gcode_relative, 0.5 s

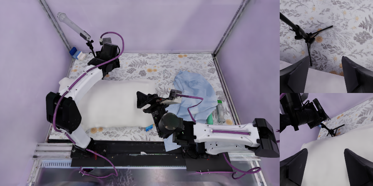R 192 -2 310, 96 27 4, 22 -69 -69, 67. L 461 208 214, 80 23 -55, 23 -97 -6, 57. Camera -120 9 855, 51 2 -86, 1 -100 -2

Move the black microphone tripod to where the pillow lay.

T1 G91 G1 X48.6 Y-27.4 Z10.4 A8.6 B2.0 C-1.0 S66.5
T2 G91 G1 X2.5 Y8.0 Z2.1 A2.3 B-6.1 C7.1 S57.7
